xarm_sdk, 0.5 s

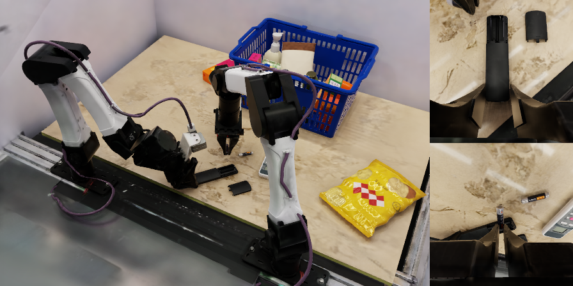R 252 -17 51, 12 8 -99, 45 -89 -2, 9. L 133 28 19, 63 -52 -57, -64 -77 -1, 38. Camera -598 -443 950, 65 35 -68, 48 -88 0
right.set_servo_cartesian([252.3, -17.4, 51.0, -178.8, -8.0, 26.8])
right.set_gripper_position(89)
left.set_servo_cartesian([133.5, 27.7, 19.0, -179.3, -55.0, -40.3])
left.set_gripper_position(367)

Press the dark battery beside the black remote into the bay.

right.set_servo_cartesian([208.0, -22.1, 48.6, -180.5, -0.9, -26.7])
right.set_gripper_position(0)
left.set_servo_cartesian([133.6, 27.4, 19.1, -179.3, -55.0, -40.3])
left.set_gripper_position(0)
